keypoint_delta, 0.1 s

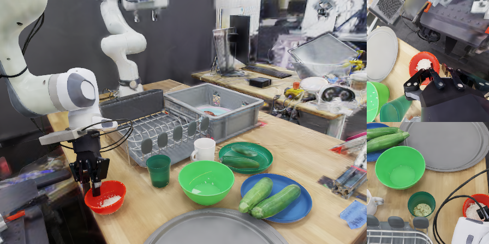R -281 445 521, 9 86 -50, -89 29 35, 30. Camera 493, -2 42 91, 100 5 0

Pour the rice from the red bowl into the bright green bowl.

R500500500495502502503499499
